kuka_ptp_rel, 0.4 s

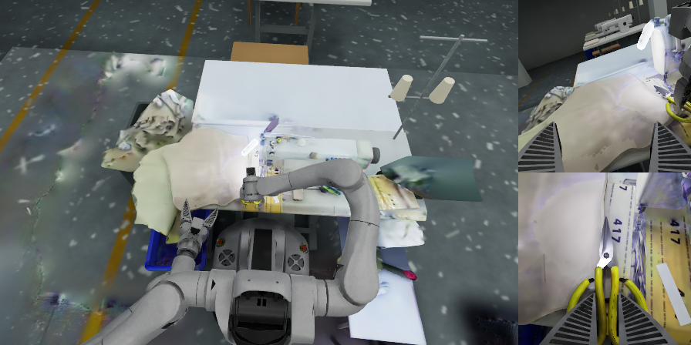R joints 21 -12 -123 -109 162 7 -58, 497 68 60, 41 5 -91, 14 -99 0, 25. L joints 168 45 -24 -166 -26 20 35, 364 261 177, 93 0 -36, -11 -95 -30, 118. Camera -124 14 1257, 52 2 -85, 6 -100 2

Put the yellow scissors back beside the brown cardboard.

R: PTP_REL {A1 8.78, A2 -17.99, A3 -12.51, A4 -13.16, A5 -9.96, A6 -5.02, A7 8.62}
R: GRIP(14.1)
